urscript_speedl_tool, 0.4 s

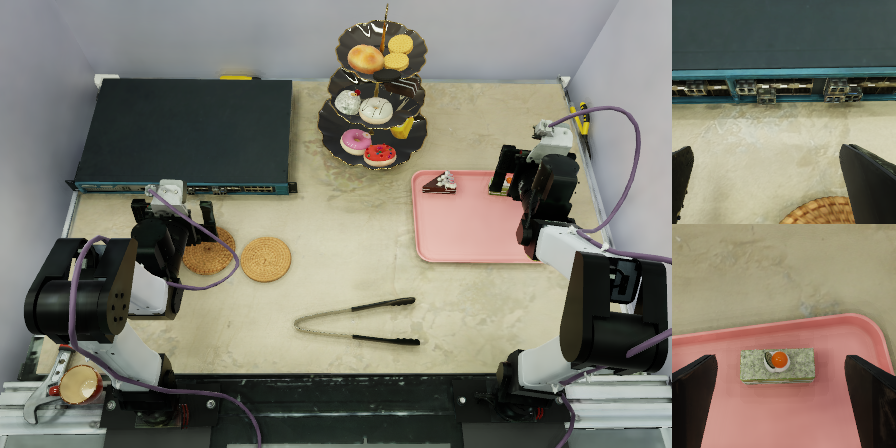R 378 844 571, 14 38 92, 99 -1 -15, 78. L -291 900 512, 0 23 97, 100 3 -1, 88. Camera 954, 1 88 47, 100 -1 0

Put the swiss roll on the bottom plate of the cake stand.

speedl(in_tool([-0.027, 0.004, 0.009, 0.00, 0.00, 0.00]), a=5) # right
rq_move(30) # right
speedl(in_tool([0.000, 0.000, 0.000, 0.00, 0.00, 0.00]), a=5) # left
rq_move(0) # left
